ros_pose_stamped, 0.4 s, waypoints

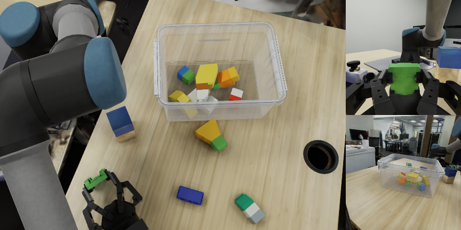R 297 -365 72, -70 71 -1, 71 70 1, 56. Camera 491 -461 800, -7 38 -92, 99 17 0
pose: {position: {x: 0.2974, y: -0.3655, z: 0.0721}, orientation: {x: -0.271, y: -0.657, z: -0.272, w: 0.649}}
gripper: {position: 0.0563}

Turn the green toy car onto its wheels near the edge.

pose: {position: {x: 0.3276, y: -0.3924, z: 0.0621}, orientation: {x: -0.274, y: -0.664, z: -0.268, w: 0.642}}
gripper: {position: 0.0162}
